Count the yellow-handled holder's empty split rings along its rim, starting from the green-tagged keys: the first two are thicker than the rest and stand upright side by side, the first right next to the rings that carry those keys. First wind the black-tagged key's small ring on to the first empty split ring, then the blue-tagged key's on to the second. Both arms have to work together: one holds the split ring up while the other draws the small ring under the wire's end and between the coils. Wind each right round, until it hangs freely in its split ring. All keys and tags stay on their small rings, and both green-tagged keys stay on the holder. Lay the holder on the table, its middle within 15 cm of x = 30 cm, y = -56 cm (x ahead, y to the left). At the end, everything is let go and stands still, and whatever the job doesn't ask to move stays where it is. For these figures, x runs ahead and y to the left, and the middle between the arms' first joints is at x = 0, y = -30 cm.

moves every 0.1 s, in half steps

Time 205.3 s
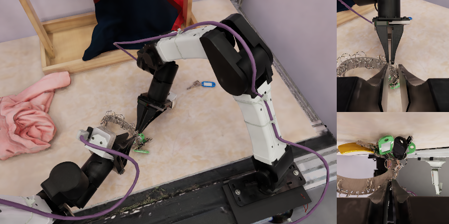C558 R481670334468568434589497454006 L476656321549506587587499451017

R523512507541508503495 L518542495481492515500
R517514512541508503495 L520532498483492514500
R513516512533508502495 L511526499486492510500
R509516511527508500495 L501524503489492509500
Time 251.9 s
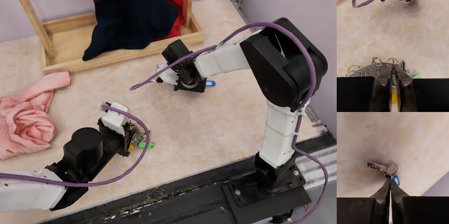C558 R527683388512582556517443580002 L476664334545528585588501453006

R476452476486496512499
R469430467482496517499
R466412462479498521499
R468416454476500524499
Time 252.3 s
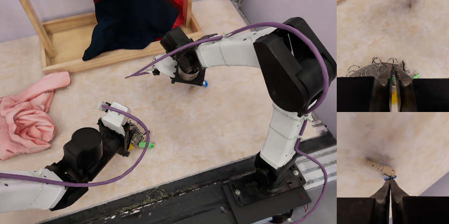C558 R523673386505586551520449584002 L476664334545528585588501453006

R471432445469500524499
R472462435461500525499
R470480430456498528499 L500502500499500502495
R465490430452498533499
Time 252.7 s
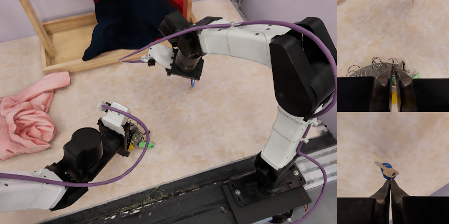C558 R518666381494593537523465591002 L476664334545528585588501453006

R463494432451498537499
R462494434450498539499 L500502500497500501495
R462494435450500539499
R458496434450498539499 L500502500497500503495
